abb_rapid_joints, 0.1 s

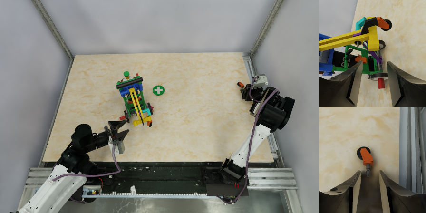R joints -32 124 55 48 -41 -15, 473 -489 18, 95 16 -28, 17 -99 0, 31. L joints -27 18 13 -10 33 60, 184 135 162, 46 -86 -22, -63 -15 -76, 44. Camera -158 -46 946, 49 4 -87, 1 -100 -4
T_ROB_R: MoveAbsJ [-31.9,124.4,55.3,47.8,-40.7,-14.5], vmax, fine, tool0;
T_ROB_R: g_MoveTo 30.6;
T_ROB_L: MoveAbsJ [-27.3,17.6,12.9,-10.2,33.4,60.4], vmax, fine, tool0;
T_ROB_L: g_MoveTo 43.6;

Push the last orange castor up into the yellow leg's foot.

T_ROB_R: MoveAbsJ [-31.0,125.2,55.3,49.9,-39.8,-14.2], vmax, fine, tool0;
T_ROB_R: g_MoveTo 29.9;
T_ROB_L: g_MoveTo 43.7;
